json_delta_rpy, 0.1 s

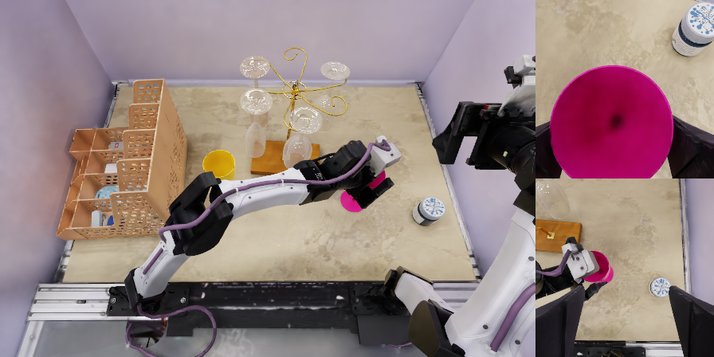R 216 -343 408, 86 1 -51, 0 -100 -1, 86. L 284 -257 130, 39 -77 -51, -89 -45 0, 86. Camera -112 9 859, 48 0 -88, 0 -100 0

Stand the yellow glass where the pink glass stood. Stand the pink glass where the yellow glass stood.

{"right": {"grip": 1.00}, "left": {"position": {"x": -2.6, "y": 4.6, "z": 6.8}, "grip": 1.00}}
